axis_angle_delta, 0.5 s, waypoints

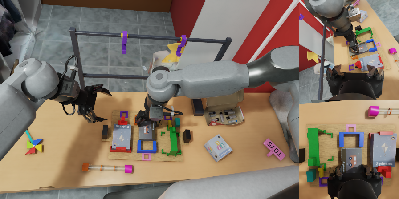R 413 58 32, 3 0 -100, 14 99 0, 63. L 426 217 191, 14 -63 -76, -88 26 -38, 87. Camera 15 232 873, 53 -20 -83, -16 -98 14

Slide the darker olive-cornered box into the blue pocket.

right position: 0.1 -0.1 -1.0; rotation: -0.10 0.99 -0.04 0.3; gripper: 7.8
left rotation: -0.43 0.80 -0.43 0.1; gripper: 8.9
